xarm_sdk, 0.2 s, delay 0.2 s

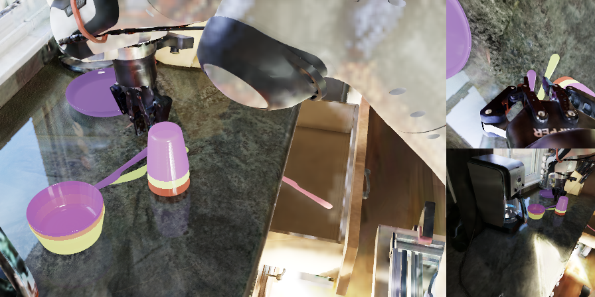R 564 -265 250, -9 3 -100, -93 36 9, 34. Camera 188 518 883, 22 -76 -62, -96 -28 0
arm.set_servo_cartesian([564.3, -265.1, 249.9, 174.7, -0.2, -111.0])
arm.set_gripper_position(323)

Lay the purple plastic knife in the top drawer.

arm.set_servo_cartesian([563.3, -263.7, 228.9, 175.0, -0.2, -110.1])
arm.set_gripper_position(319)
